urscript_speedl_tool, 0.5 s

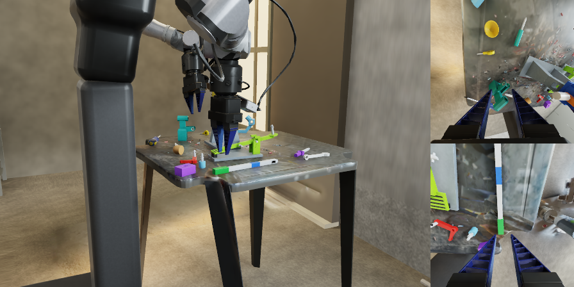R 24 257 1064, 2 100 0, 54 -2 -84, 32. L -78 214 1562, 11 96 -27, 66 -28 -70, 44. Camera 325, 0 22 98, 100 0 0

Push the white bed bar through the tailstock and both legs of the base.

speedl(in_tool([-0.030, -0.011, 0.012, -0.01, -0.03, 0.00]), a=5) # right
rq_move(174) # right
speedl(in_tool([-0.021, 0.014, -0.021, 0.07, 0.16, 0.50]), a=5) # left
rq_move(145) # left
